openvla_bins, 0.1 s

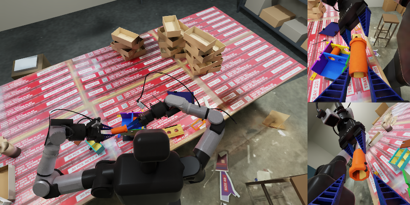R -143 141 1021, -90 41 -16, -23 -14 96, 62. L -228 165 1003, 86 5 52, 29 78 -56, 38. Camera 1220, -3 -55 -83

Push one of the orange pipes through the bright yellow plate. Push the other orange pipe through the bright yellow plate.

126 129 128 128 128 128 153 128 128 128 128 128 128 0
